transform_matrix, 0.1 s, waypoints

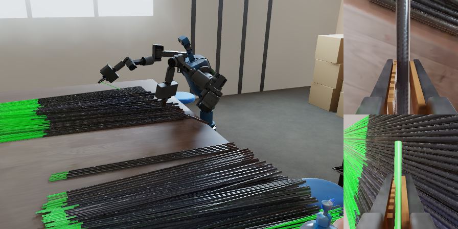R 809 -355 144, 81 -4 -59, -57 -30 -76, 3. L 410 381 158, 14 -28 -95, -88 -47 0, 9. Base. Camera 730 2212 770, -19 -92 -34, -98 20 0
right matrix: 0.150 -0.569 0.809 0.809 -0.952 -0.304 -0.038 -0.355 0.267 -0.764 -0.587 0.144; gripper: 0.003
left matrix: 0.451 -0.881 0.145 0.410 -0.836 -0.474 -0.276 0.381 0.311 0.003 -0.950 0.158; gripper: 0.009
base: 0.000 0.000 0.000

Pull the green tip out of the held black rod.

right matrix: 0.151 -0.574 0.805 0.812 -0.952 -0.305 -0.039 -0.361 0.268 -0.760 -0.592 0.143; gripper: 0.000
left matrix: 0.455 -0.879 0.141 0.407 -0.834 -0.476 -0.279 0.387 0.312 0.009 -0.950 0.158; gripper: 0.000
